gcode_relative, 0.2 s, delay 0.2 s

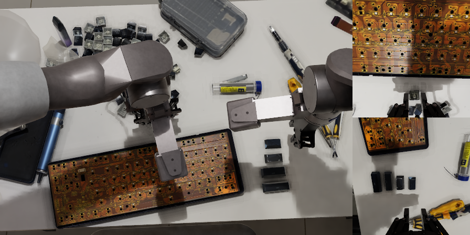R 337 -238 80, -1 2 -100, 100 2 -1, 21. L 385 14 22, 0 0 -100, -22 98 0, 21. Camera 100 -12 1084, 26 -1 -97, -4 -100 0

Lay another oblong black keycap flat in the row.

T1 G91 G1 X0.0 Y0.0 Z0.0 A0.0 B0.0 C0.0 S20.6
T2 G91 G1 X0.3 Y1.0 Z14.2 A0.0 B0.0 C-0.4 S21.4
